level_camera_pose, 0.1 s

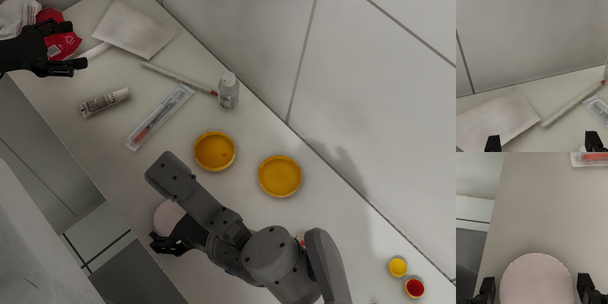R -81 667 207, -55 71 44, 63 0 78, 71. L -250 596 473, 88 26 41, 42 0 -91, 72. Camera 699, 0 90 43, 100 0 0
R480667302445571544563500578071 L438649368588526541542500409072

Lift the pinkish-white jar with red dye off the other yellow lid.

R480667302445571544563500578056
